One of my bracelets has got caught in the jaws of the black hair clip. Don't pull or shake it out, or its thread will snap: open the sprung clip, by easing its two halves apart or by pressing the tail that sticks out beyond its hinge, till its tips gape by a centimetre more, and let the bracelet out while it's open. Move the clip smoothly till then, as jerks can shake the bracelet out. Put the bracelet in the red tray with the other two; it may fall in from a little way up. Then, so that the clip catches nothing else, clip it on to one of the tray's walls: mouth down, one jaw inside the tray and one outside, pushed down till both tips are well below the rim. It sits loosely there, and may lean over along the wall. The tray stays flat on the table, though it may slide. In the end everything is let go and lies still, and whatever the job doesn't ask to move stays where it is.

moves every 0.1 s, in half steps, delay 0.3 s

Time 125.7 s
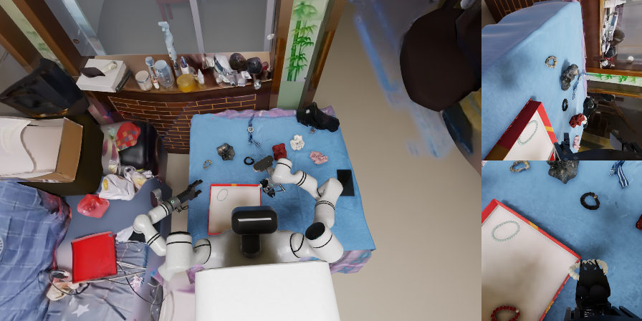C563 R525816369495599514591499541032e574757344 L450808369567539564506412547065e430786280

R434498487500562500490e425478513 L530516475466496462500
R436496488501560498490 L534516473466498462500
R438498485501560498490 L537514475465500463500e489496494
R436500481500562500490 L535512477465500463500e485494493
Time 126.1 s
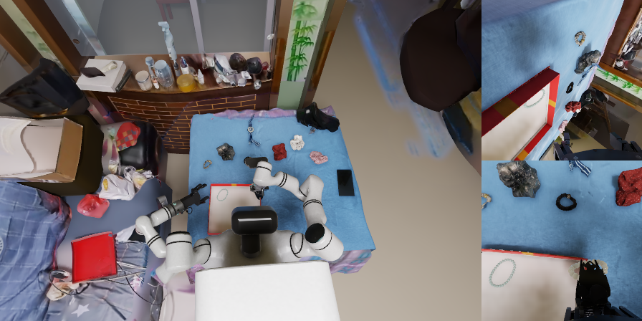C563 R512816367502599515600499491032e557757345 L456812364575533557481428567065e429786278

R437500480500562500490e425468495 L528516476463498466500
R436500478500562500490e428458495 L530516475463500466500
R433496482500560500490 L534514476463504466500
R434498477500562500490 L535512477460504467500
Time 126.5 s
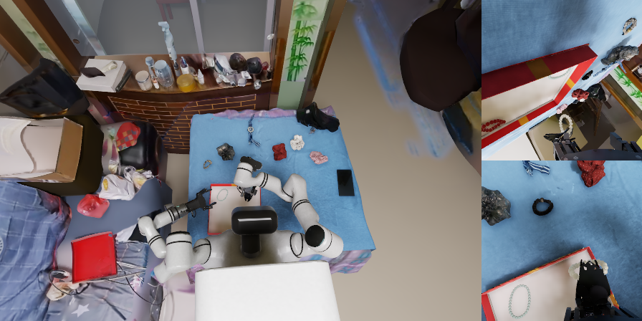C563 R501817364509599512586499449032e542753344 L462815359582528551465453581065e428785278

R443498479501552498490 L530510480467504474500e486496505
R451498482501542498490 L525508481473504479500e485494503
R463498486500532500490e459458484 L511508489479500484500
R473498489500522500490e471464488 L510506493486502489500
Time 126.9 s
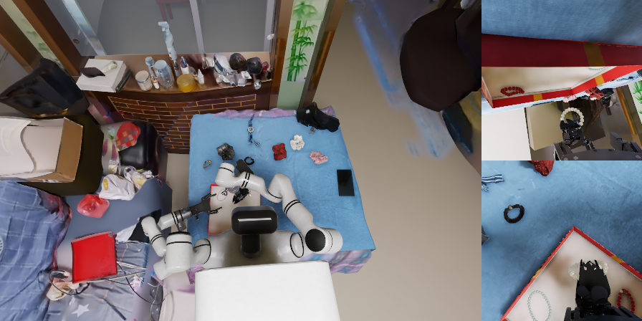C563 R488817360514599506551498414032e527744340 L470818354589520541460489591065e427785280

R486494499502512501490 L508500496492502494500
R493496502 L503498500
hold
hold
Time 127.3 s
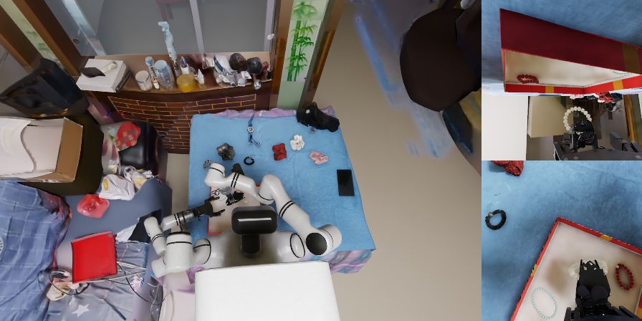C563 R484817358515599505538499408032e521740337 L472819352590518539460500592065e426785281

hold
hold
L508502503
L517504508502502497500
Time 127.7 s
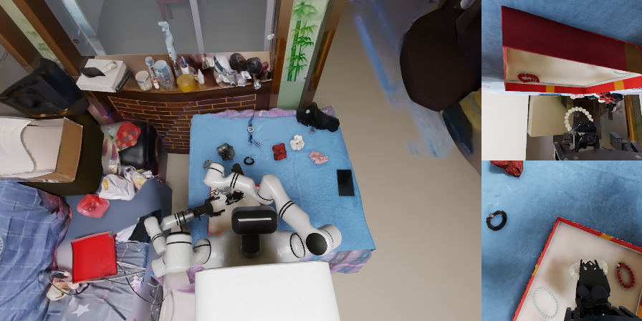C563 R483817358515599505538499408032e521739337 L472819352590517539460500592065e426785282

L528510516503502492494
L534510521503500492494
L540506520502500494493
L541506519502500494500
L533506516502500497495e503500510
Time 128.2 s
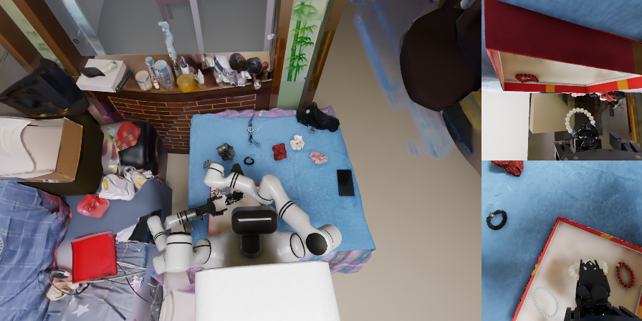C563 R483817358514599505538499408032e521739337 L477821355591513538461500592060e427785285

L526504512e496498502
L507502508500500500460
L500502503499500502460
L500502500499500502460
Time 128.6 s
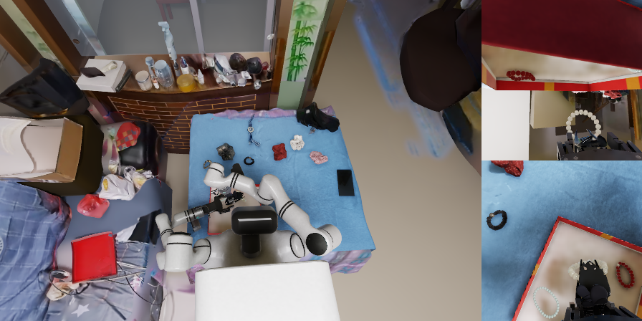C563 R483817358514599504538499408032e521739337 L484821358592510538462500592049e429786287

L500502500500500500460
L500502500500500500460
hold
hold
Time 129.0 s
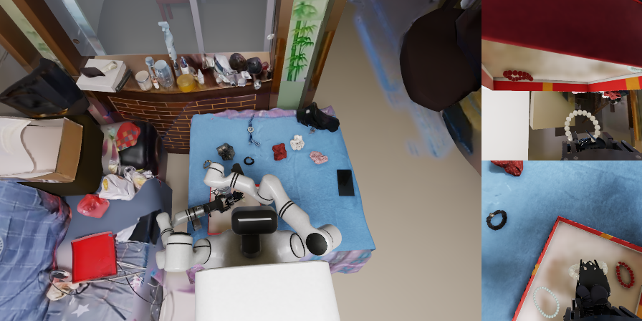C563 R483817358514599504538499408032e521739337 L484821359592511538462499592042e428786287

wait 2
L498504499495500514490
L498508499489500527490
L497510498488498531490
L497510498487498533490
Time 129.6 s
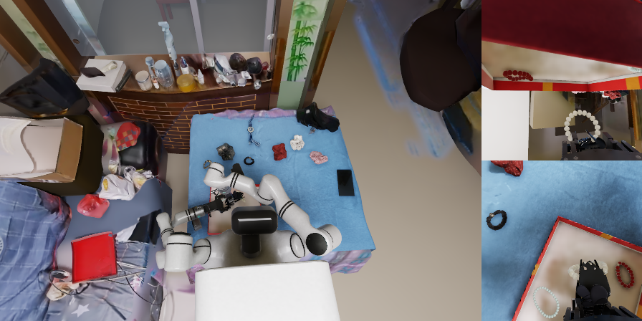C563 R483817358514599505538499408032e521739337 L484822359592515537462500593042e428786285

L497510498488500531490e468488476
L495510496491500528490e460484487
R495500496498502506490e519496517 L491508495496504522490
R495500496499504512490e534502528 L491504495498506516490
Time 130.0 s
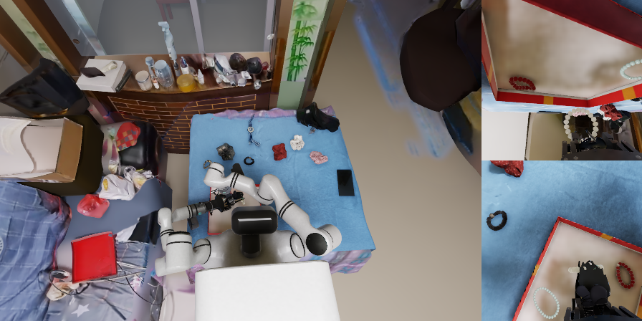C563 R484817359515599505538499408032e522739338 L484823359584541535461501592042e426785280

R495498496495508519490 L489502494497510520490
R495500494493512525490 L486504492496512525490
R494500495492512527490 L485504493496514528490
R495502494493512525490 L486504492494514528490
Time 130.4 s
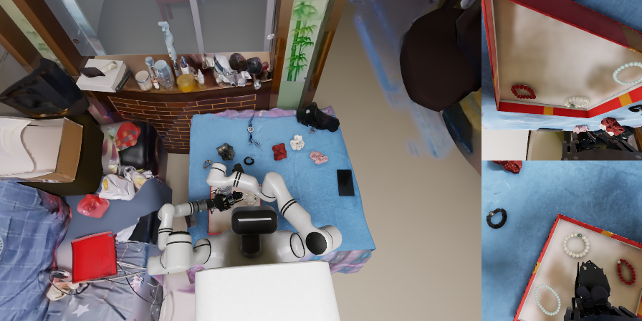C563 R482816358507600504535501406032e527741341 L482823358580552531464499593042e421782281

R492502494493512525490e566520523 L485506491494514528490
R490502493492512527490e568518520 L482504491494514528490
R490500493491512528490 L485502491494516528490
R492502491490512525490 L483504489492516527490
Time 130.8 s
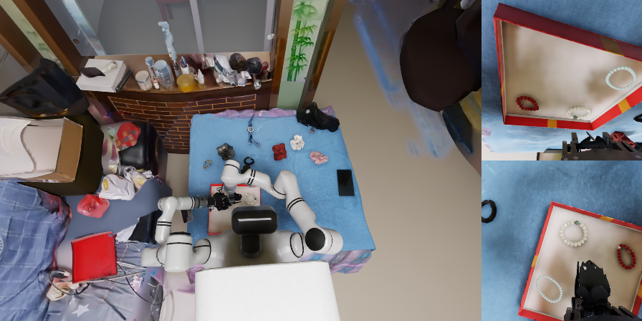C563 R481817357487599499526503403031e541748346 L479823357570568522473496596042e414779289

R490502490490512525490 L483504487492514527490
R489502489489510527490 L483504487489514527490
R490502490491508521490e550518498 L486504489491512521490
R493500490493506515490e540506501 L489502489492510517490
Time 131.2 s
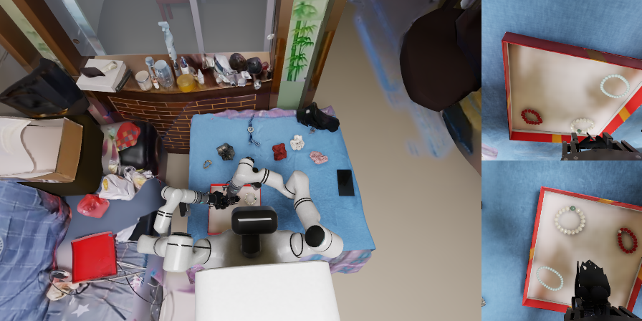C563 R479817357469595495517501402031e552754347 L476823356557581513482497598042e411775300

R497500490495502509490 L494502488495506509490
R499500492 L497504490498504503490
R499502489 L499506489
R500502490 L499506489
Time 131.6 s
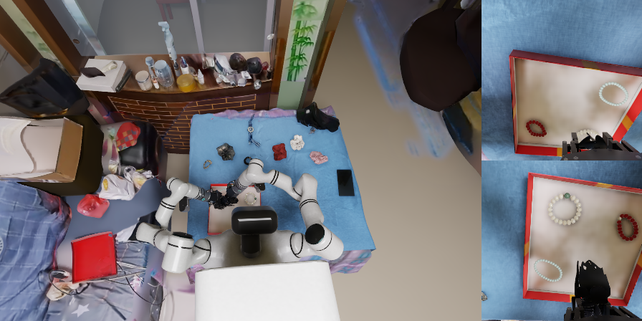C563 R478817357460591494514500401031e558757346 L474823356550586508486499599042e411772306

R500502490 L499506489
R500502490 L499504489
R499500492 L499504492
R498500496 L498504496
L498502496
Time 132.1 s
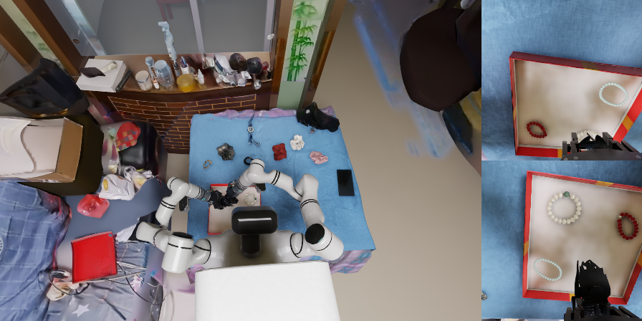C563 R478817356460591493514499401031e559757346 L474823356550586507487499599042e411772307

hold
hold
R486498499499502504490 L484500498498502506490
R473496499498506509490 L470498500499506512490
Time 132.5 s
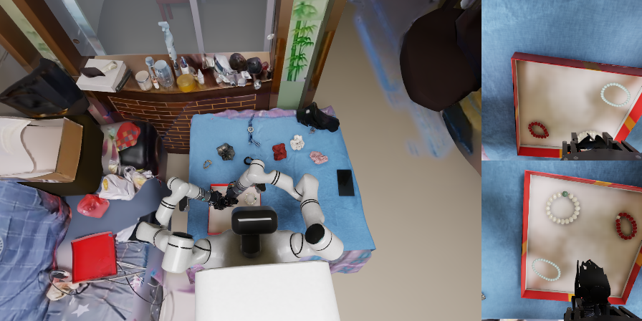C563 R477817355459591493514499401031e559758345 L474823355550586507487500599042e410771308

R453498502498510519490 L448498503498508519490
R439498504499510524490 L432498503497510523490
R432498503498512526490 L428498502498510526490
R433500502496512525490e500518487 L426498501496510528490
R433502502496512525490e500516487 L428500502495512526490
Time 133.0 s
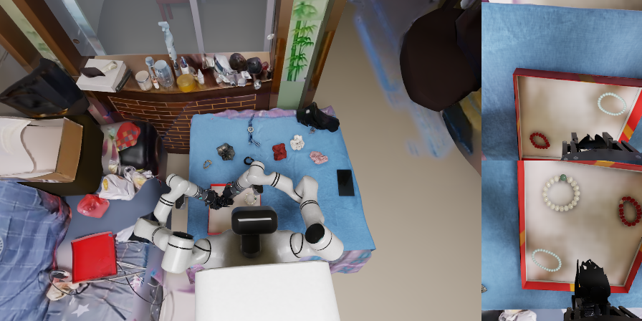C563 R467817356447585495508499400031e558761343 L464822356538592503493499600042e408766312

R434502504496510525490 L428500505496510525490
R445504503497508520490 L440502502497508520490
R459504501498506516490 L454502500498506516490
R476510502499504512490e506500499 L473510499499502512490
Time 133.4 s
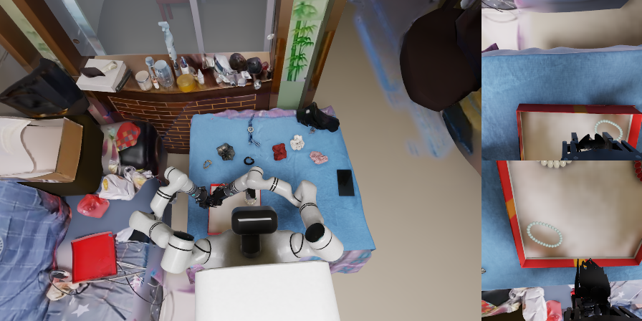C563 R455817356435576497502497400031e558765341 L451822356523597499500501600042e405761316

R484518501498502509490e512496504 L483518499500502510490
R496524505 L493524502
R500528503500502503490 L499530502
R503530500501502506490 L501530498
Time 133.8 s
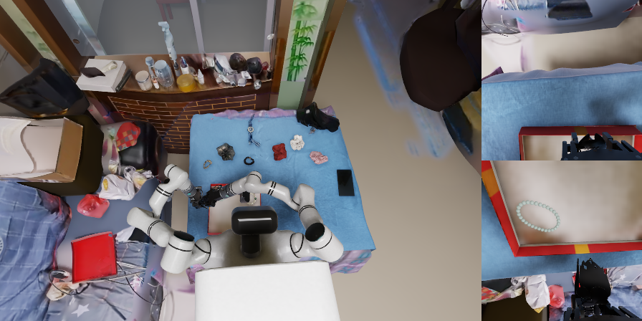C563 R449820356428569498500496400031e558768338 L444824356514599497502502600042e405759317

R504528501501500508490e519508495 L504528498
R504524501499500517490e530514488 L504522498
R506520505499502524490 L509514502
R506518502495504529490 L508510499
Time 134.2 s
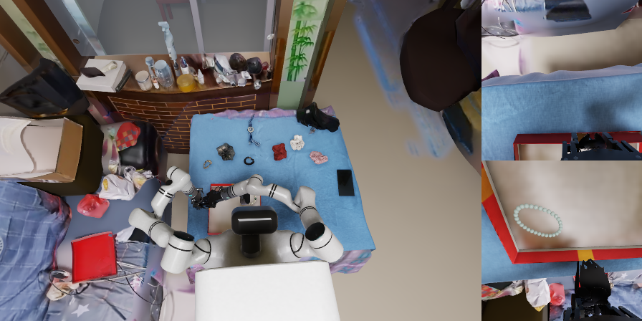C563 R449826356424565498501498400031e561771335 L444830356513599497503502600042e406761316

R506516499495504529490 L507508498
R503510500493504525490 L507504498
R501506498494504521490e497518475 L505502496
R500504497494504511490e502506491 L505502496
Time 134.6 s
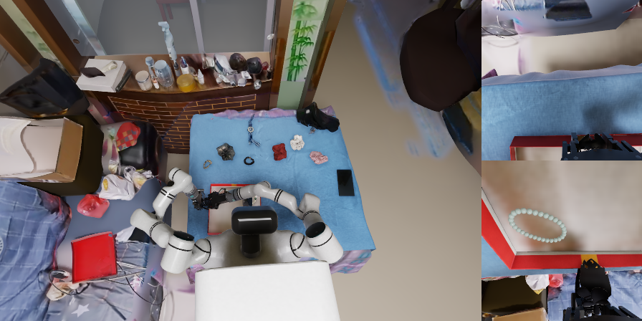C563 R450828356413550498502499400031e564776329 L445832357513599498503502600042e406762316

R500502500495502504490 L504500498
L506500499
L506500499
L506500499
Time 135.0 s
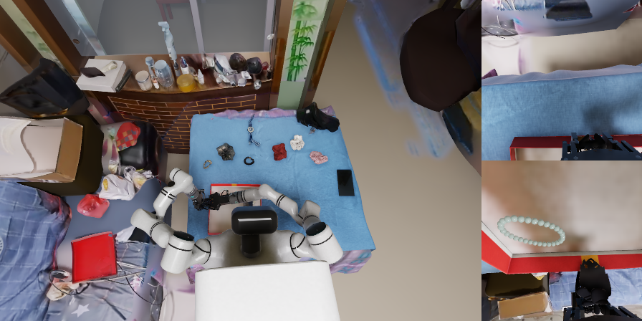C563 R450829356409542498501497400031e564779325 L445832356513599498503502600042e407763316

L504498498
L504498498
L504498498
L504498498
L503500500
L503500500
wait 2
R500502500500500500526
R500502500500500500526
R501502498501500498521
R500504490501498498505 L497500508
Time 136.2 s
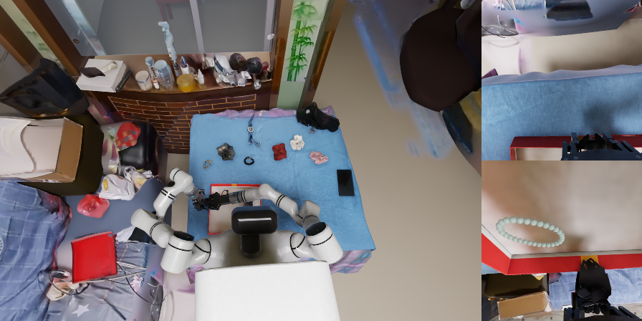C563 R450829357409541499500496400042e563779325 L446833356514599497503503600042e407763316

R502502494 L497500508
R501502496 L497500508
L498500503
R512496497 L500500503500498507490
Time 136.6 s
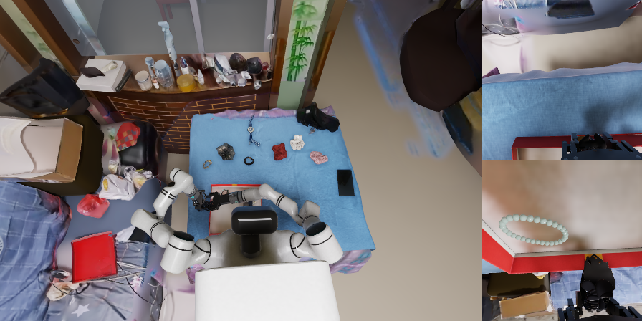C563 R450829357409541499500497400055e564779325 L446833355514599497503503600042e407763316

R524490498 L503498502499500512490
R543480503500500500505 L509498502499502517490
R556472503500500500505 L509500502500502520490
R559466502501500498505e569478512 L516498502499504527490
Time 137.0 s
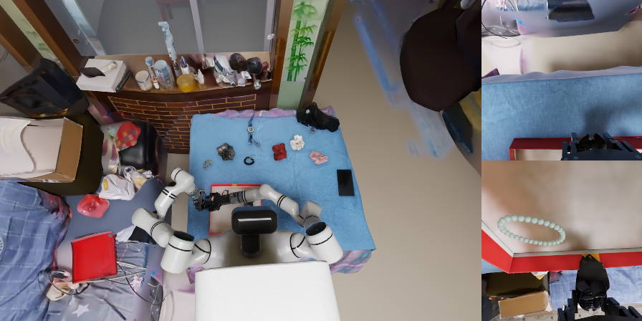C563 R452827356409541499500497400055e567778325 L446833356510599497502503600042e409763318

R556464503e567472514 L516500502500502533490
R542466507 L518500503498504529490
R531476506 L516500502497504523490
R516488499 L512502501499502517490
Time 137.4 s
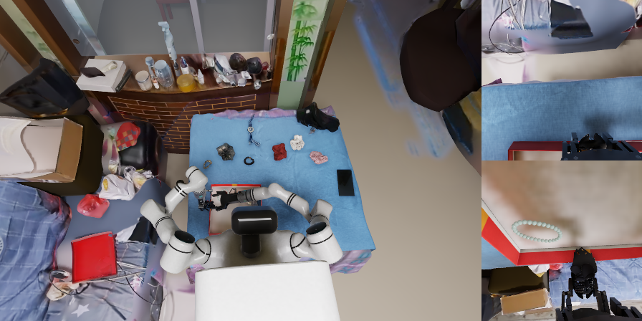C563 R463820356409541498501497400061e577776325 L448833356490599496501504600042e417762326

R507498500 L512504501500502513490
L510504500499502504515e513488515
L510504500500500500515e500488510
L510504500500500497512
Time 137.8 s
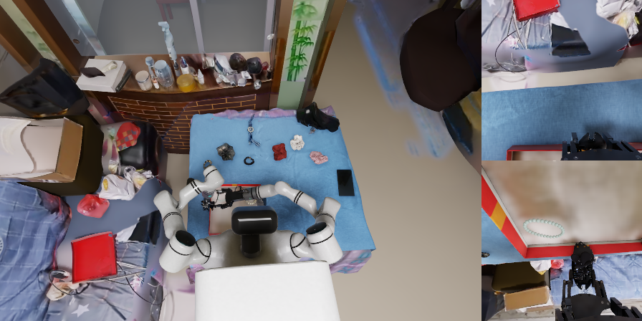C563 R467817357409542499500497400061e583774326 L449833356475597495501505600043e426761332

hold
hold
hold
hold
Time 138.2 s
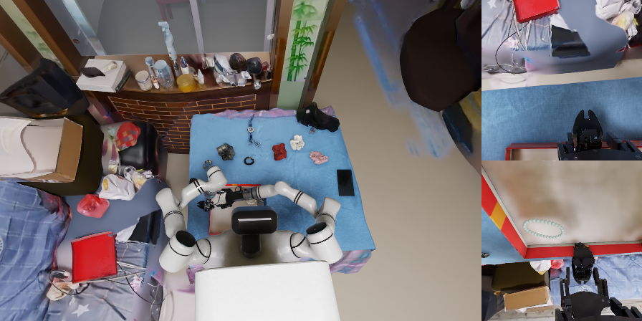C563 R467817357409542499500497400061e583774326 L451833356475597495501505600055e427760333

L503486500
L504474501
L503460502500500490505
L502450501500500480505
L488452499500498477505e435462490
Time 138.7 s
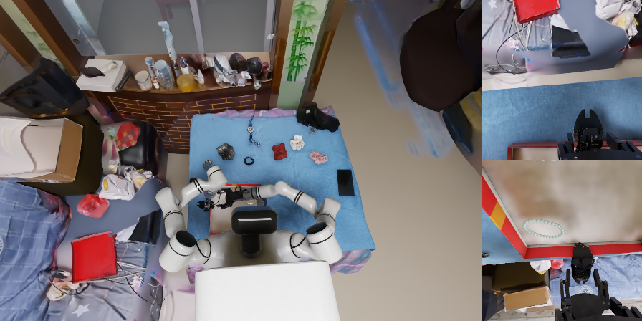C563 R467817357409542499500497400061e583774326 L451831356476597495502506600055e425758334

L480456497500498474500e426460481
L479464501499498479500
L481476498499498484500
L492490497499498492500
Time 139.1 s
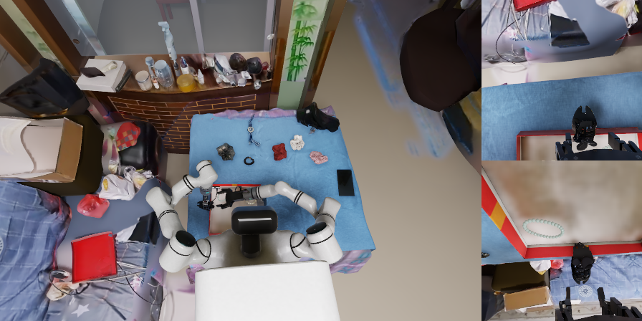C563 R467817357409542499500497400061e583774326 L451821357493600495503505600061e418754332

L495498496
hold
hold
hold
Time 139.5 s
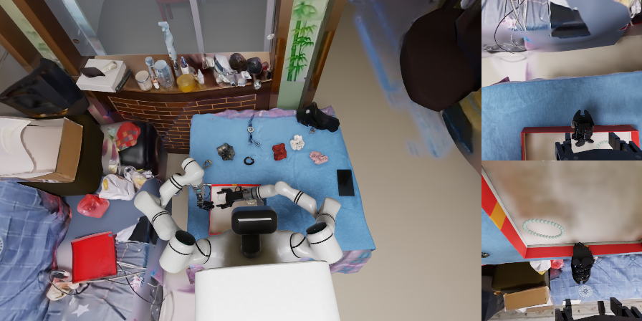C563 R467817357409542499500497400061e583774326 L449818356499600494503506600061e411751329

hold
hold
hold
hold
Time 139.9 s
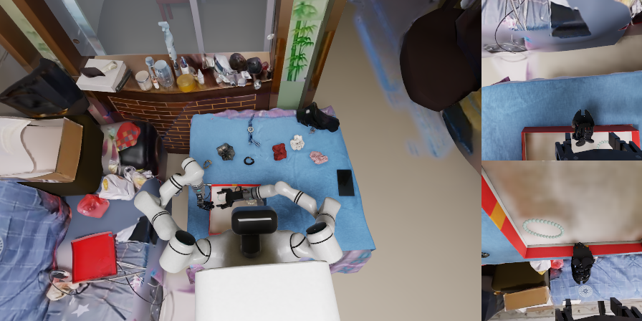C563 R467817357409542499500497400061e583774326 L449818356499600494503506600061e411751329

hold
hold
hold
hold
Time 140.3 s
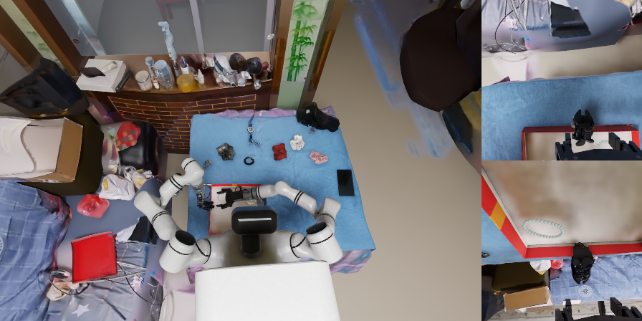C563 R467817357409542499500497400061e583774326 L449818356500600494503506600061e411751329

hold
hold
hold
hold
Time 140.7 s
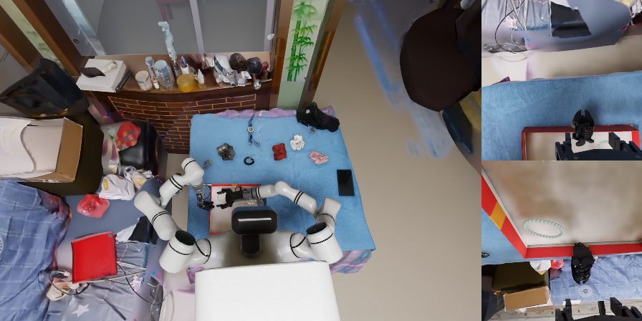C563 R467817357409542499500497400061e583774326 L449818356499600494503506600061e411751329

done
